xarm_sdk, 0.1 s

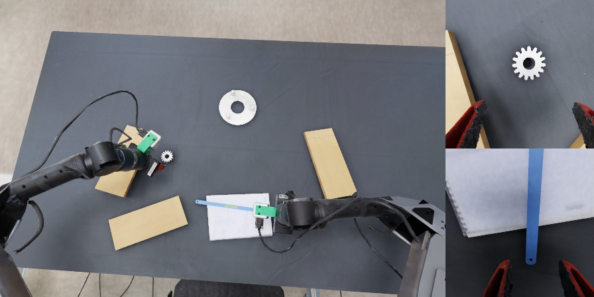R 297 -173 57, 1 5 -100, 99 -13 0, 39. L 463 224 89, 18 -22 -96, -58 -81 8, 70. Camera 310 -7 872, 24 1 -97, -1 -100 -1
right.set_servo_cartesian([297.4, -172.9, 57.3, 180.0, -2.7, 82.3])
right.set_gripper_position(339)
left.set_servo_cartesian([463.2, 223.6, 89.1, 175.0, -15.8, -33.9])
left.set_gripper_position(614)

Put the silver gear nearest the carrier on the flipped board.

right.set_servo_cartesian([297.3, -172.8, 57.2, 180.0, -2.7, 82.3])
right.set_gripper_position(347)
left.set_servo_cartesian([471.3, 210.4, 75.8, 177.0, -15.1, -37.0])
left.set_gripper_position(615)
